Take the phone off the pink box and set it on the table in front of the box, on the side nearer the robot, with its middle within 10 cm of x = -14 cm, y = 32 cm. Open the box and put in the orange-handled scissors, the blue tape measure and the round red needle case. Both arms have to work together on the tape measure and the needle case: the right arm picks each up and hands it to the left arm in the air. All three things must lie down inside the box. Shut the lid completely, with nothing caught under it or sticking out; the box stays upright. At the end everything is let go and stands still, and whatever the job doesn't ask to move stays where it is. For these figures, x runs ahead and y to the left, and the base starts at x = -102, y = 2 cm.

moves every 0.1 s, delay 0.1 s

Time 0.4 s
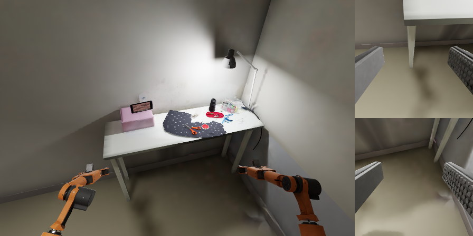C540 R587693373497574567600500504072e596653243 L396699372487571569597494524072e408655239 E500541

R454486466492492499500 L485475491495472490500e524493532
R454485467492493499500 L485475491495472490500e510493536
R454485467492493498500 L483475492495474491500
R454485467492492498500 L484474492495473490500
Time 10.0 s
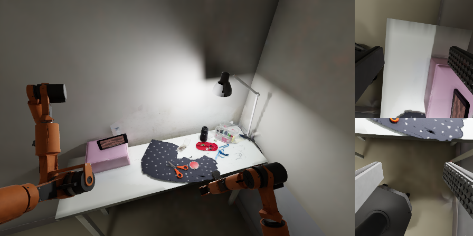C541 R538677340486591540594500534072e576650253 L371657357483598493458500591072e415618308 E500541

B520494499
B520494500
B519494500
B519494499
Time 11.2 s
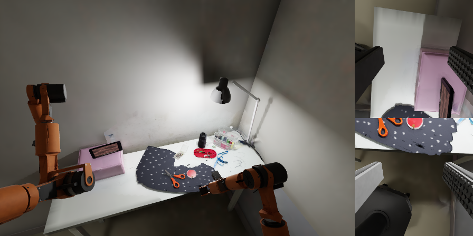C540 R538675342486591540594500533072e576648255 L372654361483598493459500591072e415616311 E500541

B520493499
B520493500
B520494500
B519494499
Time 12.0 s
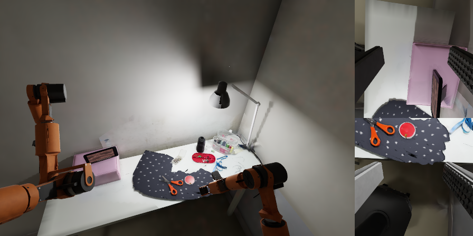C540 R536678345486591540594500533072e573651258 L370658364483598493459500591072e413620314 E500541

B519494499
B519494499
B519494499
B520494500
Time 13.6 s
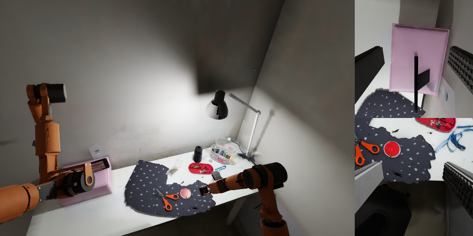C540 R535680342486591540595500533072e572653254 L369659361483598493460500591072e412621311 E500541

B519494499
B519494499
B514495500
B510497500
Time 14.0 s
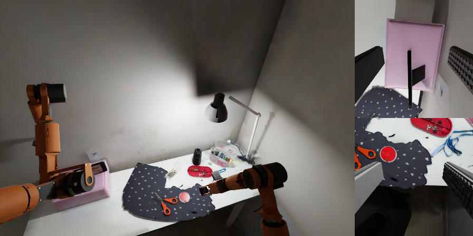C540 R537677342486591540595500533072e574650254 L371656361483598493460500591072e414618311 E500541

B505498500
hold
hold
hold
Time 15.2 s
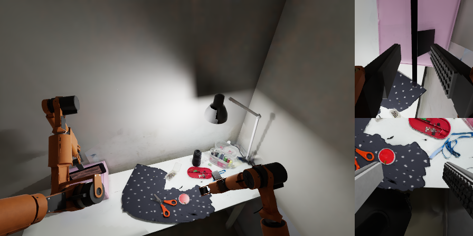C539 R541678345486591540594500534072e580651259 L396673366499600499459500591037e427625307 E500541

hold
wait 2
L499511500
L498522499500499501500
L498525498
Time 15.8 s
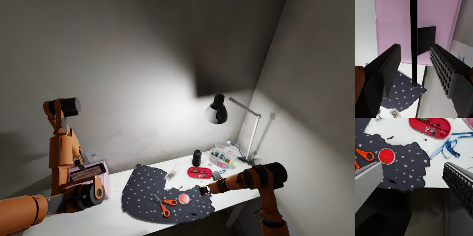C539 R541678345486591540594500534072e580651259 L396676367499600500459500591037e427626305 E500541

L499523499e490513489
L500512500500500500463e489509493
L499504499500500500463
L499500500500500500475
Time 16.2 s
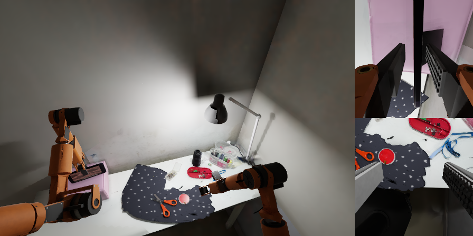C539 R541678345486591540594500534072e580651259 L396684366499600499458500591017e425630302 E500541

L500500500500500500493
L500500500500500500492
L500500500500500500492
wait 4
L500487498
L500474495
L502481474500502500492
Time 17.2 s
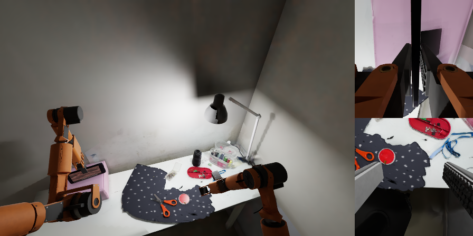C539 R541678345486591540594500534072e580651259 L396680365500600499458501591009e425631301 E500541

L504493454500503500492e501524472
L506500442500503500492e500531462
L506501439500504500492
L506502438500504500492
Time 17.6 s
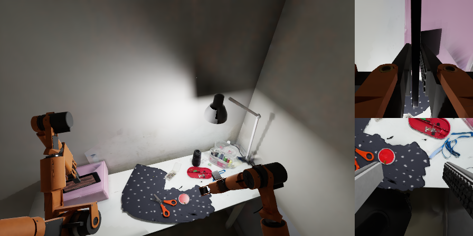C539 R541678345486591540594500534072e580651259 L397676347500600500462500592009e426638292 E500541

L506502439500503500492
L505509444499503500492
L504517451
L505532472
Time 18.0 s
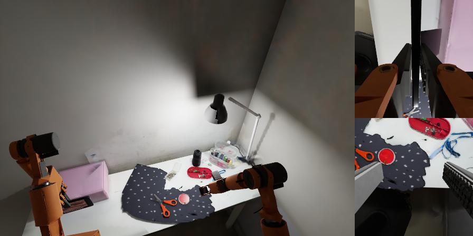C539 R541678345486591540594500534072e580651258 L398679322499600499468500595009e434645277 E500541

L504541490
L500547498e489516464
R500502500 L501546499e484516466
R500502500 L500536498
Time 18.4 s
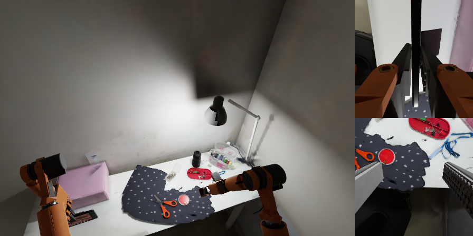C540 R537678341486591540594500534072e575649253 L395693315500600500467500594009e439643262 E500541

L499526498
L500517500e483508483
L500513500e478510483
L498507499500502500525
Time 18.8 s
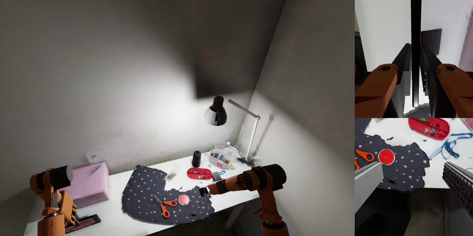C540 R537678342486591540594500534072e575649253 L395706315500600500467500594009e433648254 E500541

L499501499500501500525
L500499500500500500522
L500500500500500500506
hold
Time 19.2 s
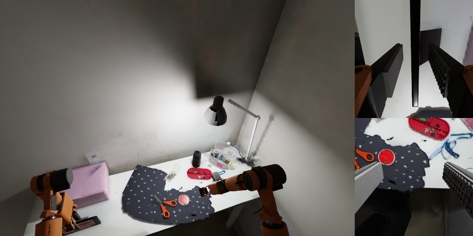C540 R537678342486590540594500534072e575649253 L395708315500600499468501595031e430649252 E500541

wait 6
L500481500
L500464500
L505459517503500500468e489498519
L511461532505500500468e487497524
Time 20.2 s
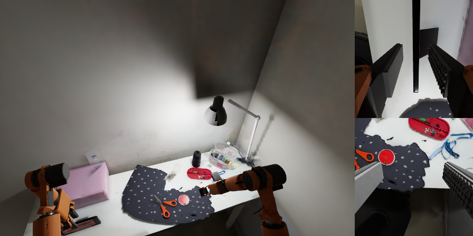C540 R537678342486590540594500534072e575649253 L395699316500600500468500595026e430648256 E500541

L515478546507500501479
L518495556509500501500
L520501559510500500500e495496515
L520500559509500500500e488498514
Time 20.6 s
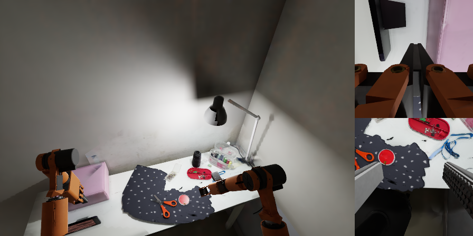C540 R537678342486590540594500534072e575649253 L402692335499599511467489594000e429646264 E500541

L519500558509501501500
L519500559509500501500
L517501551508500500500e488496515
L515500544507500500500e480498513
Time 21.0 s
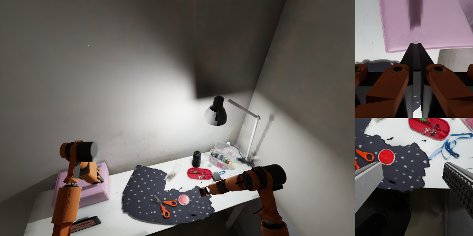C540 R537678342486590540594500534072e575649253 L411692359499597524467477592000e427645271 E500541

L506500523504500501500
L501499505
hold
hold
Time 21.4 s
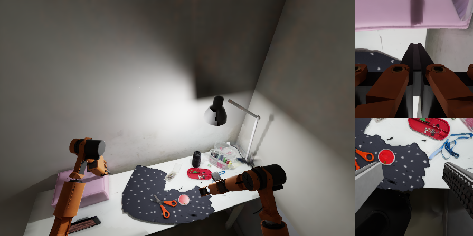C540 R537678342486590540594500534072e575649253 L414692368499596529467472590000e423644274 E500541

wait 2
L499510501499501500500
L498521502499502500500
L497526504e479504495
L497528506e475504496
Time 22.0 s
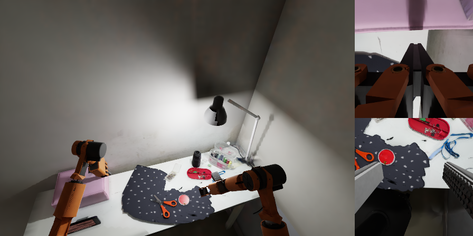C540 R537678342486590540594500534072e575649253 L414696369499596529468473591000e422645273 E500541

L494516502
L492503498
L492499497
L493499498e484501498
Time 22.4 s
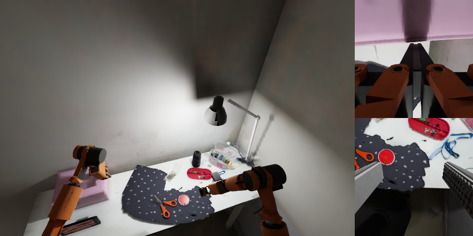C540 R537678342486590540594500534072e575649253 L412703370499596529469473591000e414646272 E500541

L495495498e483500500
L495490498
L497486499499500502500
L497484500499500504500
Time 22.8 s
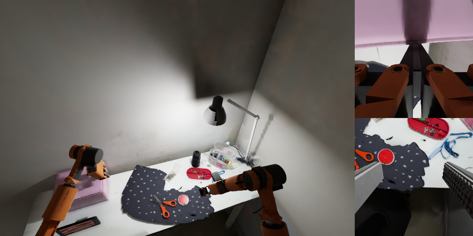C540 R537678342486590540594500534072e575649253 L411701368500596528469473591000e410646272 E500541

L496483500497500508500
L496482499496500512500e499492517
L496478500496500514500e498491519
L494477499495500514500
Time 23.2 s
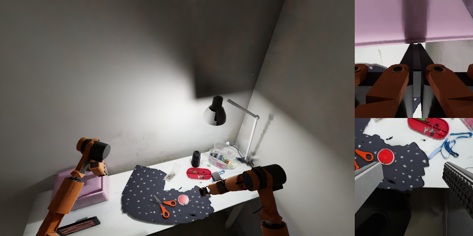C540 R537678342486590540594500534072e575649253 L409694368487596524472473592000e411644278 E500541

L492472498495500512500
L490468498496500511500
L486466496497500509500
L483465495498500508500
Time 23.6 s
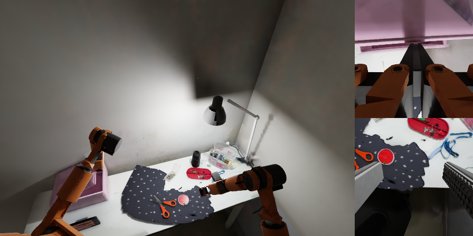C540 R537678342486590540594500534072e575649253 L406683367470594518477474594000e412640286 E500541

L479465493498500504500
L477465492497499500500e483488516
L472465490497498497500e480487515
L468465489498499495500
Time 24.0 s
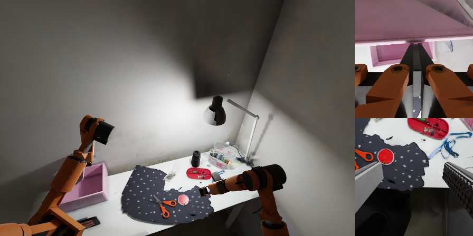C540 R537678342486590540594500534072e575649253 L397668364466593514478477595000e407636292 E500541

L463469486498498493500
L459472485498498492500
L457476485499499490500
L457480484500499488500
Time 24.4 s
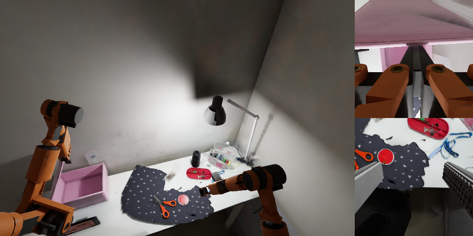C540 R537678342486590540594500534072e575649253 L381656358476597510474483595000e397631296 E500541

L456485484500498488500
L455489484501498488500e474489501
L458492485501499491500e477492498
L462495486502499495500
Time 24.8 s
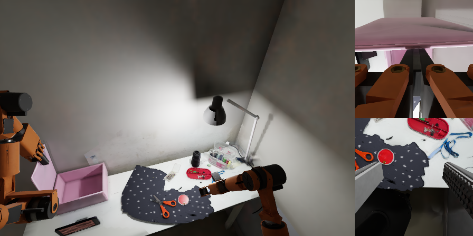C540 R537678342486590540594500534072e575649253 L362651352493599510470488595000e385627297 E500541

L467498488
L470500489
L483501494
L495500498
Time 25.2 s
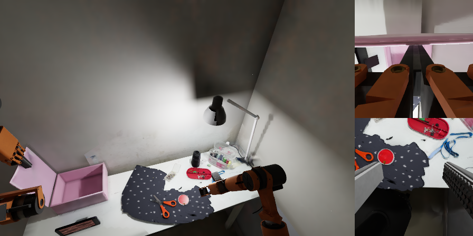C540 R537678342486590540594500534072e575649253 L349650348496599511469488594000e377626295 E500541

hold
hold
hold
hold
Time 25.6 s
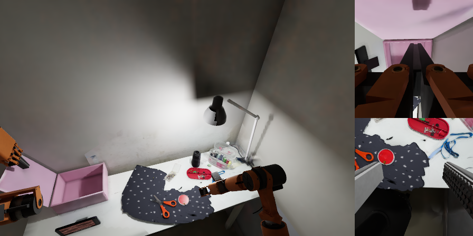C540 R537678342486590540594500534072e575649253 L348650348495599511469488594000e376626294 E500541

L517506500499503499540
L534513499499506499540
L548520499499509500540
L556523498498510500540
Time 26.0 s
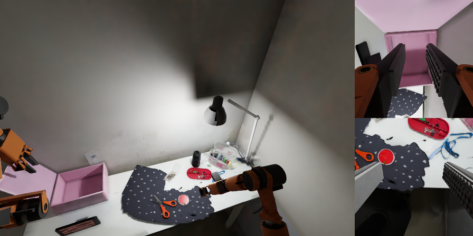C540 R537678342486590540594500534072e575649253 L358654348497599511475489596032e382629293 E500541

L560524498498510500533
L559524498499510500522e544517489
L559525498499511499509e545515488
L560524498498510499500
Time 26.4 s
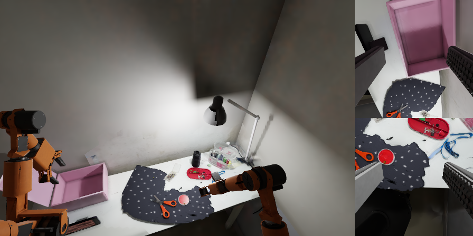C540 R537678342486590540594500534072e575649253 L382664346498600509490491599070e397637288 E500541

L560524498498510500500
L559524498499510500500
L559524498499510499500
L559524498498510499500
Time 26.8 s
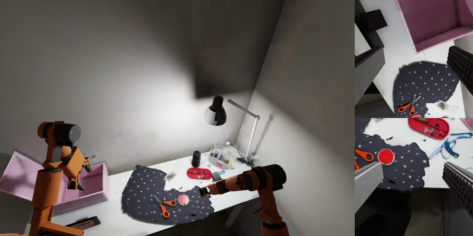C540 R537678342486590540594500534072e575649253 L407674345500600507505493600071e412642282 E500541

L559524498498511500500
L559523498499511500500
L558523497499510500500
L558524498498510500500e509501496
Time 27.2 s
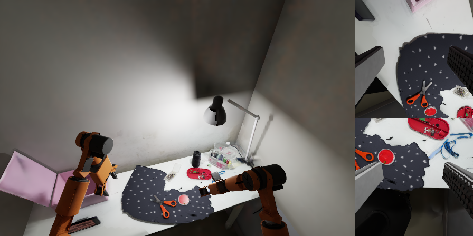C540 R537678342486590540594500534072e575649253 L431685344501600505521495598071e422644277 E500541

L559524498498510500500e504499501
L557524498499511500500
L557523498499511501500
L559523498499510501500
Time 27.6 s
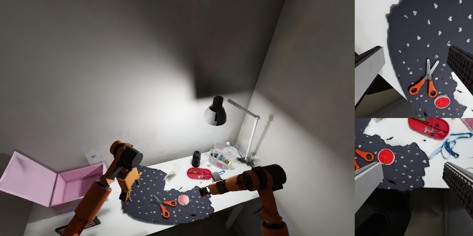C540 R537678342486590540594500534072e575649253 L456695342501600503535497594071e427643276 E500541

L559522499499510500500e511490515
L558522499498510500500e508487520
L549519500499509500500
L544516500499508500500
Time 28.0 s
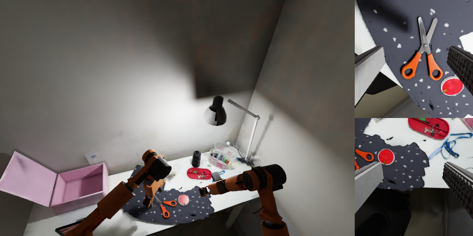C540 R537678342486590540594500534072e575649253 L479706341500600500548500588071e434639280 E500541

L524508500500504500500e506491512
L507500501e496496507
hold
hold
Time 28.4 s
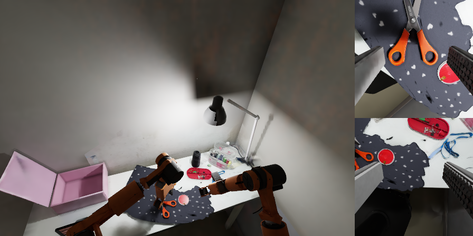C540 R537678342486590540594500534072e575649253 L489709340501600500553500585071e437637283 E500541

hold
L495509501
L491519502499500501500
L491521502e485499510
L494518502e483498511
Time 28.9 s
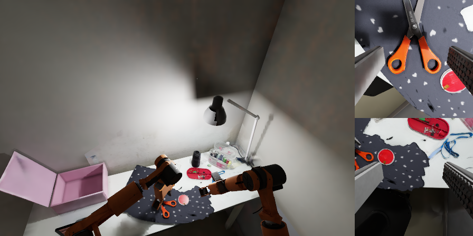C540 R537678342486590540594500534072e575649253 L487714341500600499553501585071e436637284 E500541

L496516502
L499515500
L500507500500499500486
L500501500500499500486e489496510
